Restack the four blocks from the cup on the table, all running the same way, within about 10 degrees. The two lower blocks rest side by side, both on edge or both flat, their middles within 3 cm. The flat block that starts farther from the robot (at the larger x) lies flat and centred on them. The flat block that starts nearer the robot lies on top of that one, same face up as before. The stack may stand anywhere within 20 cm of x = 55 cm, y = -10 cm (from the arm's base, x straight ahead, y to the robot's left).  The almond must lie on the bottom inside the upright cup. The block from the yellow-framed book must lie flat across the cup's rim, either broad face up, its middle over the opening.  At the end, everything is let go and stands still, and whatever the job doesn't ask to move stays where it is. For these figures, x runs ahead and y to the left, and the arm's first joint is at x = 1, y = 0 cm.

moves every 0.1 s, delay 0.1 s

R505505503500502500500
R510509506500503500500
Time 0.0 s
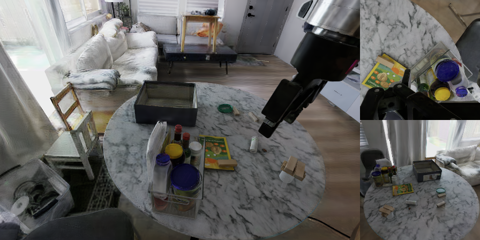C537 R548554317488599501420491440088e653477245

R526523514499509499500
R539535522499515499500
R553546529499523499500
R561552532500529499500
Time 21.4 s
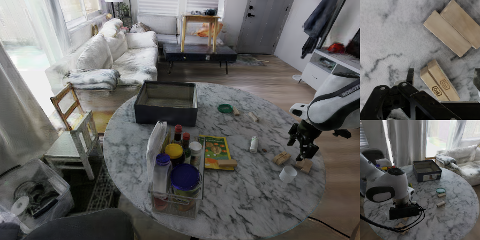C537 R628636377500600500485500401080e638487296

R523513492500553500507
R520516494500544500500
R513517497500529500500
R507518498499517500500
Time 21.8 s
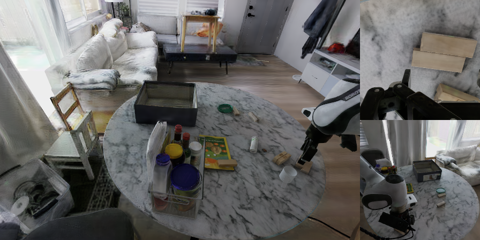C537 R636639375500600500439500421088e638488297

R502513500499508500500
R499508501500505500500
R498503503500503500500
R497500503
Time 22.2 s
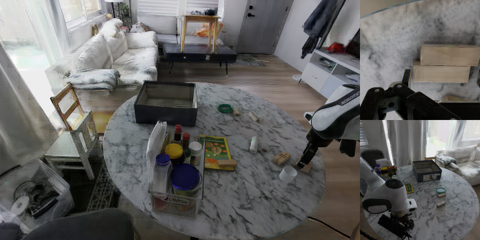C537 R638643374500600500432500427088e638490300

R497499503
R497499503
R497499503
R498500502
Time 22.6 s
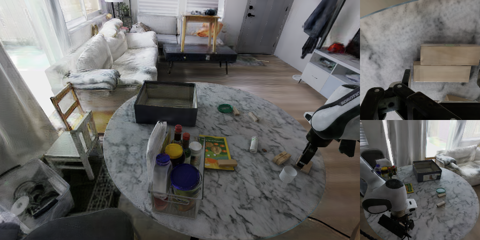C537 R637643374500600500431500427088e638490300

hold
hold
hold
hold
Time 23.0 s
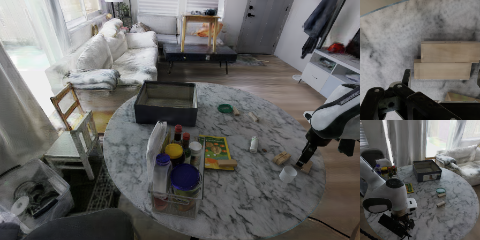C537 R637643375500600500431500428088e638490300

hold
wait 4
R500500500
R501500502
R501504502
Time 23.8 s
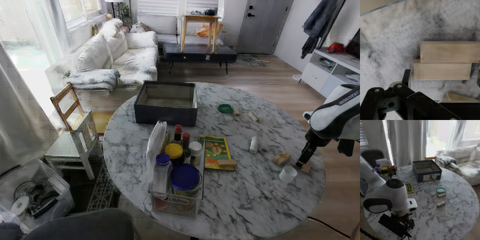C537 R637643375500600500431500428088e638490300

R501508502
R501509501
R502510501
R502507502
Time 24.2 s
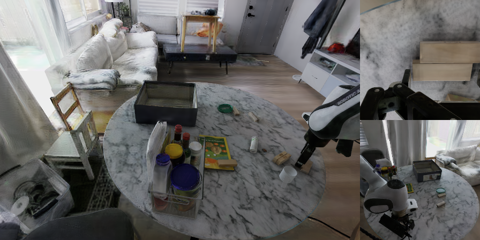C537 R637645375500600499430499428088e637491301

R503504503
R503502503
R502501503
R502500503
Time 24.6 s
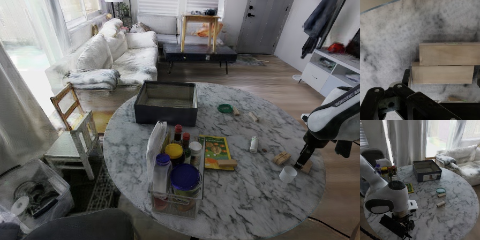C537 R637646375500600498430499429088e637492302

R502500503
R502500502
R502501501
hold
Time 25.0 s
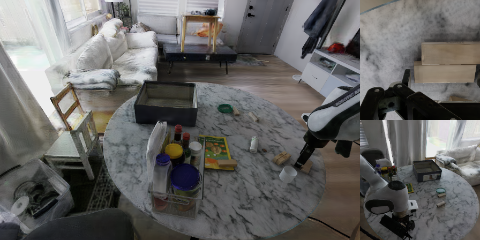C537 R637646375500600499430499429088e637492302

hold
hold
hold
hold
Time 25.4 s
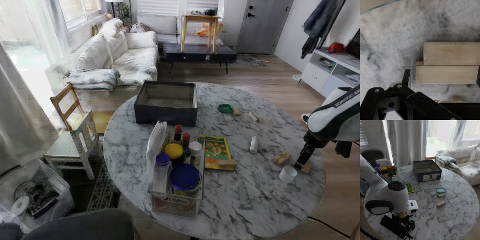C537 R637646376500600500431500428088e637492303

hold
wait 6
R499498500500500500474
R499498500500500500474
R499498500500500500477
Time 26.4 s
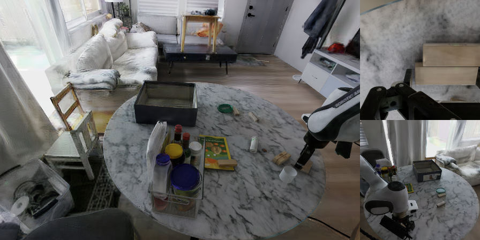C537 R637646375500600500431500428080e637492303

R499499500500500500486
R499499500500500500487
R500499500500500500487
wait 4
R500492500
R500485500
R497466499500504500490
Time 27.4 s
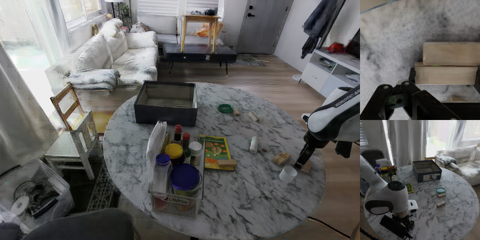C537 R637646376500600500431500428075e638491302

R495449498499508500490
R474457499498516500490
R453471500498521499490
R446492500498520498490
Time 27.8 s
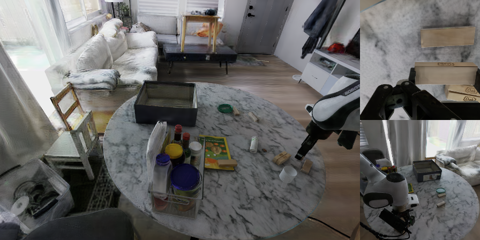C537 R633635378498600502425500434075e638487296

R448509501497517497490
R468518503497512497490
R486522506497507497490
R499519508498505497490
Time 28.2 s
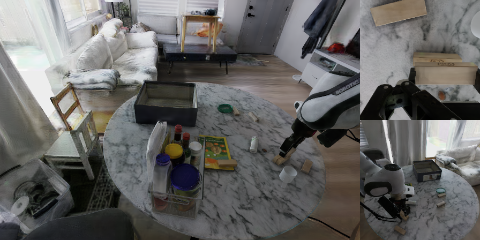C537 R617634376497600501416498446075e634487293

R503515509498503497490
R503511509499503497490
R502508509499502497490
R502507508500502498490
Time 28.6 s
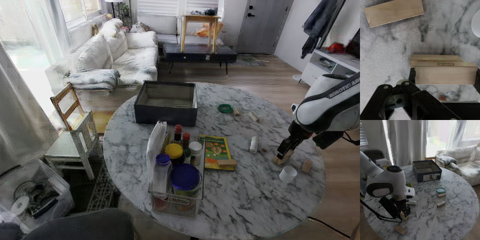C537 R617636376498600500415498447075e632488296

R502506507500502498490
R503506506
R503505505
R503503503
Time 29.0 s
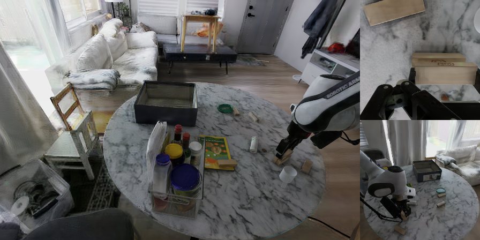C537 R617637378499600500414499448075e632489297

R502501502
hold
hold
R500498499
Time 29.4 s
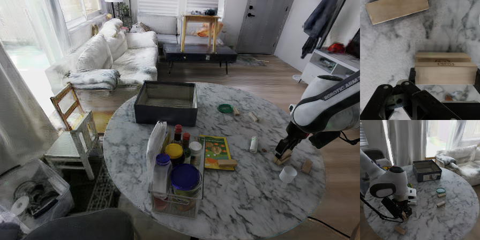C537 R618638379500600500414500449075e631490298

R500499498
R500499498
R500499498
R500499498
R500499498
R500499498
R500501499
R501504501
R501505501
R500506501
R500506500500500500514
R499506500500500500513
R499506501500500500513
R499505501500500500505
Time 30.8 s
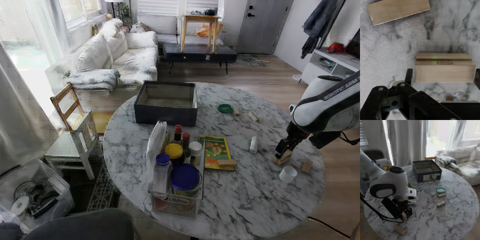C537 R618639379500600500414500449085e631490298

R499505501
R499505501
R498503501
R498502501
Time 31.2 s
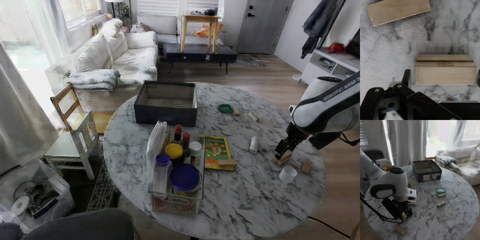C537 R618640379500600500414500449088e631490299

R498500502
R499499502
R499499502
R499493501
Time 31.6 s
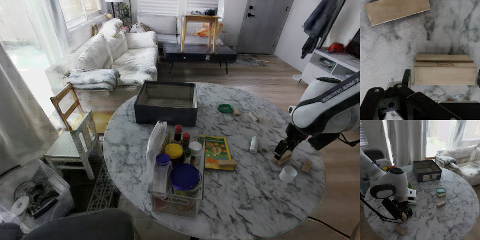C537 R618640379500600500414500449088e631491299

R499488501
R504473498499498500500
R509459494499496500500
R531468482498490500500
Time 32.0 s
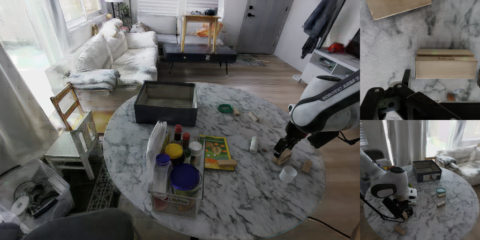C537 R618638380500600501414500448088e632490298

R553481471498484500500
R566498462498480500500
R569510457498479499500
R550519466499483500500
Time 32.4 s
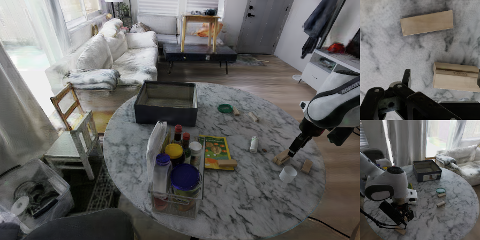C537 R630634376500600500421500438088e637487294

R530525474500486500500
R512522484501491501500
R502520491501494501500
R498513494500496501500
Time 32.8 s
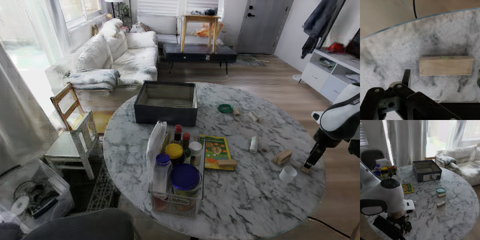C537 R641641370501600499429500430088e640487295

R499507496
R500502497
hold
hold
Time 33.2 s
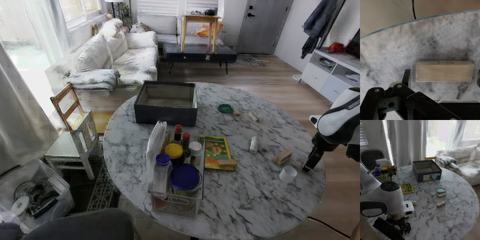C537 R641643369501600499430500428088e639488298

hold
hold
R500498499
R500498499
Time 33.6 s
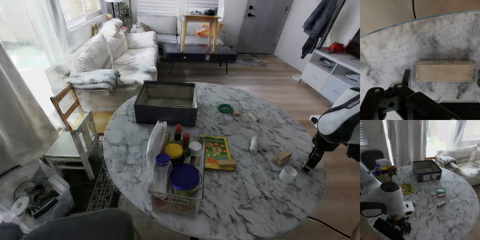C537 R641643369500600499431500428088e639488298

R500498499
R500498499
R500498499
R499498499
R499503498
R499507498500501500500
R500509498
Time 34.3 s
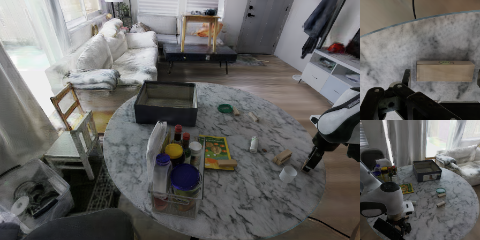C537 R641643369500600499431500427088e639488298

R500510499
R501509500
R501509501
R501508501
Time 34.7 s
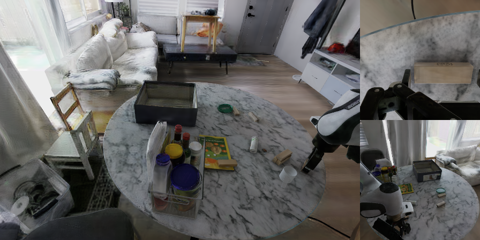C537 R641644368500600500431500428088e639488298

R501507501
R500506501
R500506501
R500505501
R500504502
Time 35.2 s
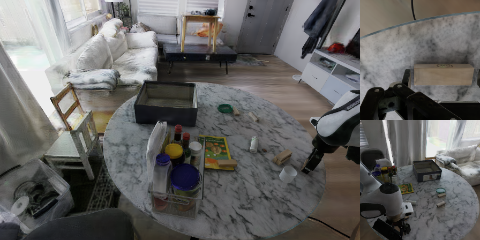C537 R641645368500600500431500428088e639489299

R500503502
R500501503
R500500503
R500499503
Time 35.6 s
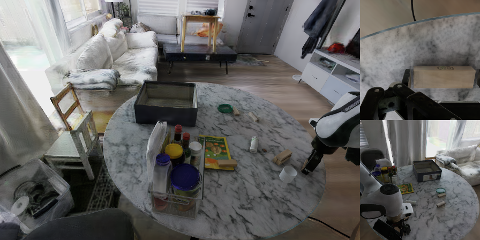C537 R641646368500600499431500428088e639489300

hold
hold
hold
hold
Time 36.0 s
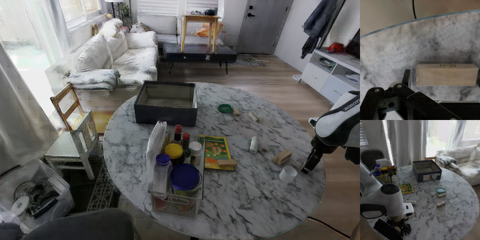C537 R641646369500600500431500428088e639490300

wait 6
R500500498500500500474
R500500498500500500474
R500500498500500500477
R500500498500500500487
